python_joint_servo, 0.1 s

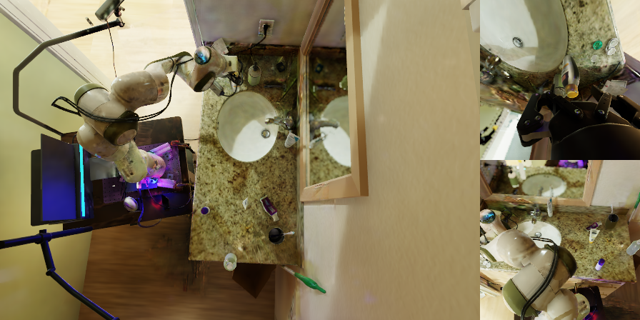R joints 21 3 14 -129 -1 157 0, 519 354 186, 34 24 -91, -57 82 0, 88. Camera 452 -299 1311, 3 19 -98, 99 -16 0
arm.servo_j([0.359, 0.049, 0.240, -2.258, -0.024, 2.740, 0.000])
arm.gripper.move(0.088)

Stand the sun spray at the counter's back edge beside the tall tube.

arm.servo_j([0.361, 0.128, 0.237, -2.230, -0.076, 2.791, 0.039])
